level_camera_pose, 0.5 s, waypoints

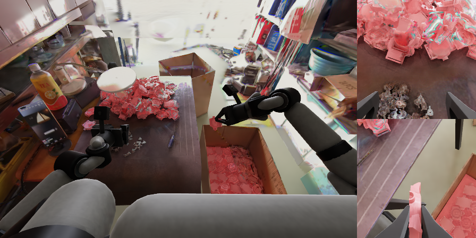R 164 460 445, -55 73 40, 79 30 54, 11. L -226 467 404, 9 42 90, 100 -6 -7, 68. Base. Camera 928, 1 72 69, 100 -1 0
R541615361445573540579530554011 L443617351509542590600494493068 B500500500

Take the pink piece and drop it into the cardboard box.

R560647363469580551591509541000 L421616357478566572594495534070
